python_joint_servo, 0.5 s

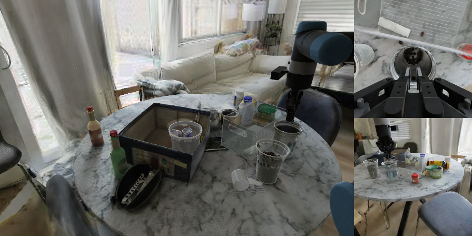R joints -223 -89 120 -121 -90 -58, 413 -206 165, -1 0 -100, 26 -97 0, 10. Camera 107 520 520, 71 -53 -46, -61 -79 -3
arm.servo_j([-3.896, -1.551, 2.097, -2.115, -1.576, -1.014])
arm.gripper.move(0.010)

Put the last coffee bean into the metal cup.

arm.servo_j([-3.897, -1.452, 2.181, -2.298, -1.575, -1.015])
arm.gripper.move(0.000)
